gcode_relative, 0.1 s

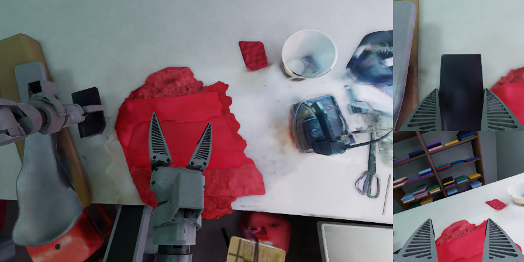R 464 -221 312, 91 2 -41, -10 -95 -28, 119. L 537 161 77, 29 11 -95, 33 -95 -1, 96. Camera 394 -261 711, 13 2 -99, 3 -100 -1

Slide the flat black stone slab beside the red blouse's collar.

T2 G91 G1 X-1.3 Y-1.7 Z-0.3 A0.0 B0.0 C0.0 S55.0
